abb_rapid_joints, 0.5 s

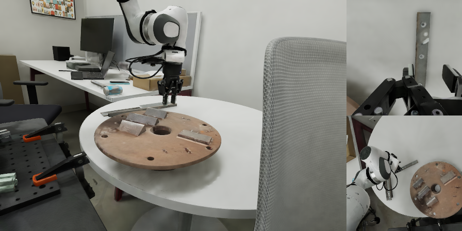R joints 11 31 0 -114 -1 145 88, 597 122 78, 0 1 -100, 97 25 0, 42. Camera 150 -499 298, 57 75 -34, 81 -58 9
MoveAbsJ [11.4,31.0,0.1,-113.8,-0.9,144.9,88.2], vmax, fine, tool0;
g_MoveTo 41.6;

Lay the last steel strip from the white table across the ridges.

MoveAbsJ [11.7,35.4,-0.1,-112.9,-1.2,148.4,88.2], vmax, fine, tool0;
g_MoveTo 40.8;
